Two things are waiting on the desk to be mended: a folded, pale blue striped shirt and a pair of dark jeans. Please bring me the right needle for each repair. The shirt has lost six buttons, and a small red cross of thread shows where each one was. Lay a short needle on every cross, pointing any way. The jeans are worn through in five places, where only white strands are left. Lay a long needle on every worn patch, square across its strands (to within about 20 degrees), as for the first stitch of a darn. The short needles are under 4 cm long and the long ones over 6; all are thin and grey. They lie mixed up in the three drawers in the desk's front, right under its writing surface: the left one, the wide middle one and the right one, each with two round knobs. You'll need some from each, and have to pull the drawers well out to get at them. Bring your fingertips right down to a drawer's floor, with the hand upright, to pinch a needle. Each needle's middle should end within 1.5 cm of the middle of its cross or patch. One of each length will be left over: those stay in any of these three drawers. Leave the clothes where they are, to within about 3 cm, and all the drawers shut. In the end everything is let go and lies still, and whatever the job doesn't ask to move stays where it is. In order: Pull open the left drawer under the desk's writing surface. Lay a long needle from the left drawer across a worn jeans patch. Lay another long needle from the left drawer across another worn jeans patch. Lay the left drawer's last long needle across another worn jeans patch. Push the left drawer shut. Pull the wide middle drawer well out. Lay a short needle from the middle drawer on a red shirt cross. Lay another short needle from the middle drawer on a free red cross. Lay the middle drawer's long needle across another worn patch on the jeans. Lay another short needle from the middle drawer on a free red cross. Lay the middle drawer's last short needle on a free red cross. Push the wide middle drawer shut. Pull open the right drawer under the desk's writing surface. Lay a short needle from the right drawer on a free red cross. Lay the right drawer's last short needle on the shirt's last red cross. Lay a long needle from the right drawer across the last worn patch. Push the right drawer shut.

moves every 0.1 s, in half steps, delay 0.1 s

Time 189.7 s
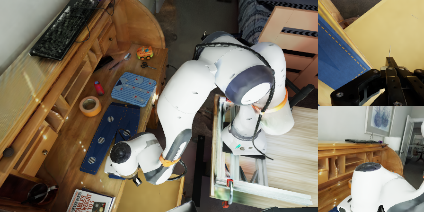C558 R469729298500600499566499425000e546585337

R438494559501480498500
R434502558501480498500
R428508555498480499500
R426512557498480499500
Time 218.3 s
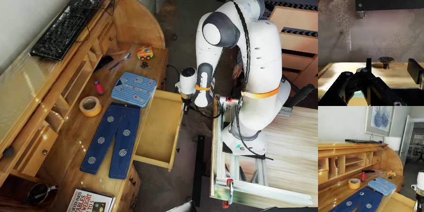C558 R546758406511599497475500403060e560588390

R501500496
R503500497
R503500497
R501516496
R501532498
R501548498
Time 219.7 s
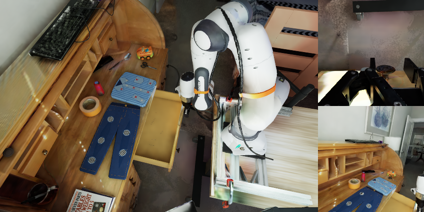C558 R547765404512599495476498403040e554595393

R491518512503500503460
R491518501503498503469
R491518501501498503469
R491518501501498503468
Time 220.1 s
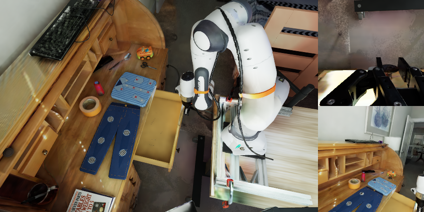C558 R547765405512599496475499403031e554595393

R491518501
R491518501
R491518501
R491518501
R501518498
R510518496
R532518491
R551518486500498500490
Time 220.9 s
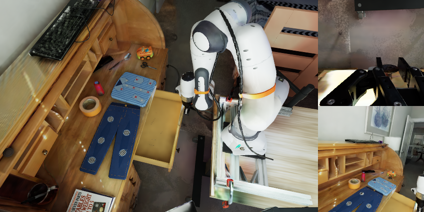C558 R547765405510599497475500403031e553596392

R575518480498498495490
R598518475497498490490
R611518471496498488490
R615516471496498488490
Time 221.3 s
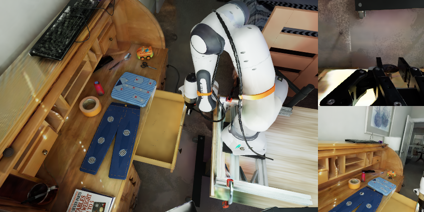C558 R552765404509600498475500403031e551597392

R608516472496498490490
R599516473496496490490
R591516476495496491490
R587516477495496491490
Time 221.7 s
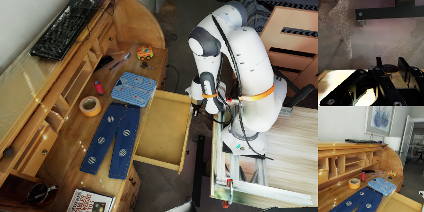C558 R562765402510599498474500403031e550598392

R573516480497496492490
R558516484497496492490
R545516485497496492490
R537516489497496492490
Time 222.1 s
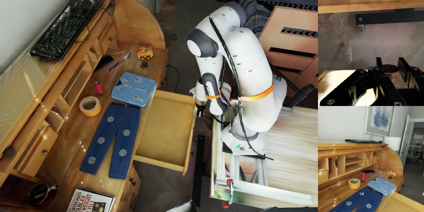C558 R567765401511599498474500403031e549600393

R513516494497496492519
R494514500497496492519
R494512500497496492519
R491508501498496495512
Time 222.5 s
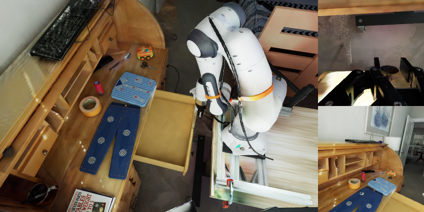C558 R567766400512599497475500403047e549600392

R496458500
R498410499
R493364497496500500487
R488328493495500507487
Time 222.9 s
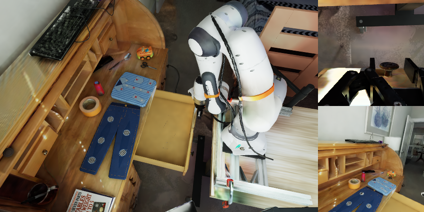C558 R566763401514599497476500403049e553596391

R495354491497502507487
R484378485500500511500
R471410471503496510500
R472442463501494507500
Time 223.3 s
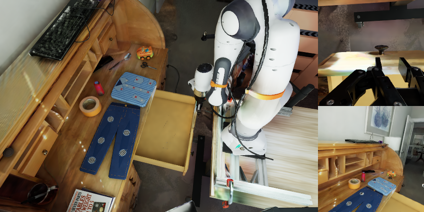C558 R561746401509599495474498404034e574577384

R460462460502494505500
R454476460502496505500
R442482457503498508500
R430484455504500510500
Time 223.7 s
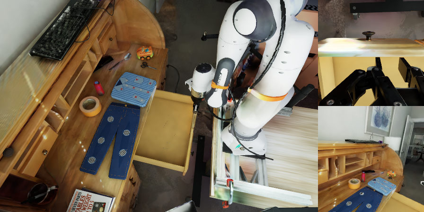C558 R554741395505600496476497403034e577573378

R420484453506500513500
R416486451506500513500
R417486454506500513495
R418488457506502513495
